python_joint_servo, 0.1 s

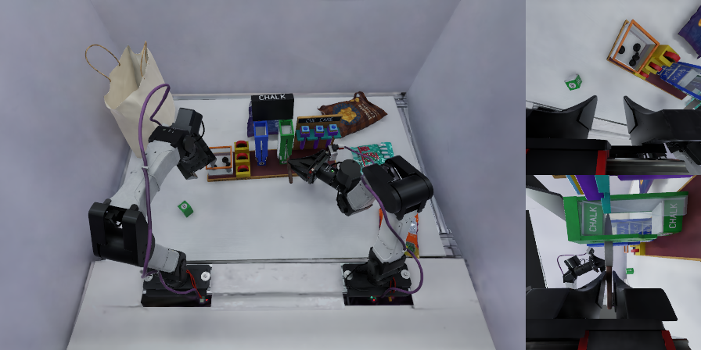R joints 20 109 26 82 -30 91, 335 -57 144, 64 77 -2, -3 0 -100, 12. L joints -13 83 72 -58 -7 -47, 300 230 167, 37 4 -93, 54 -82 18, 52. Camera -171 40 954, 49 0 -87, -1 -100 0
right.servo_j([0.345, 1.907, 0.455, 1.439, -0.525, 1.582])
right.gripper.move(0.012)
left.servo_j([-0.234, 1.449, 1.254, -1.005, -0.123, -0.820])
left.gripper.move(0.052)

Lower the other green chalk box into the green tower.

right.servo_j([0.345, 1.907, 0.455, 1.438, -0.525, 1.582])
right.gripper.move(0.000)
left.servo_j([-0.102, 1.500, 1.180, -1.070, -0.016, -0.757])
left.gripper.move(0.053)
